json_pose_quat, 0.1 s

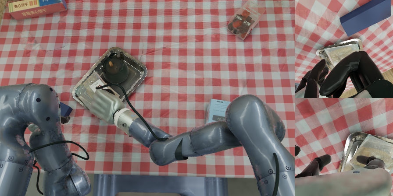R 350 142 74, 16 -7 -98, 39 92 0, 52, tips 4 93 123, -11 134 145, -16 91 88, -32 91 75, -50 89 66. L 336 294 139, 41 -26 -88, 76 63 16, 74, tips 13 81 129, 27 142 142, 27 87 81, 43 82 71, 59 85 60. Camera 135 -27 873, 31 7 -95, 3 -100 -6
{"right": {"position": [0.350, 0.142, 0.074], "rotation": [0.087, 0.196, 0.977, -0.018], "gripper": 0.052, "thumb": [0.004, 0.093, 0.123], "index": [-0.011, 0.134, 0.145], "middle": [-0.016, 0.091, 0.088], "ring": [-0.032, 0.091, 0.075], "little": [-0.050, 0.089, 0.066]}, "left": {"position": [0.336, 0.294, 0.139], "rotation": [0.248, 0.427, 0.869, -0.030], "gripper": 0.074, "thumb": [0.013, 0.081, 0.129], "index": [0.027, 0.142, 0.142], "middle": [0.027, 0.087, 0.081], "ring": [0.043, 0.082, 0.071], "little": [0.059, 0.085, 0.060]}}

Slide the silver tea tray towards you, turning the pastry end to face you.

{"right": {"position": [0.349, 0.150, 0.059], "rotation": [0.087, 0.192, 0.977, -0.018], "gripper": 0.049, "thumb": [0.004, 0.093, 0.124], "index": [-0.011, 0.135, 0.145]}, "left": {"position": [0.340, 0.294, 0.143], "rotation": [0.253, 0.430, 0.866, -0.026], "gripper": 0.080}}
